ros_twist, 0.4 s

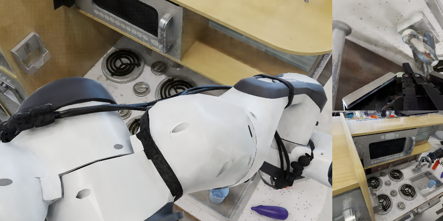R 713 -230 98, 40 53 -75, -79 61 1, 0. Camera 222 -305 911, 41 30 -86, 59 -81 0

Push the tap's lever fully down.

twist: {linear: {x: -0.060, y: -0.006, z: -0.029}, angular: {x: 0.00, y: 0.00, z: 0.00}}
gripper: {position: 0.000}
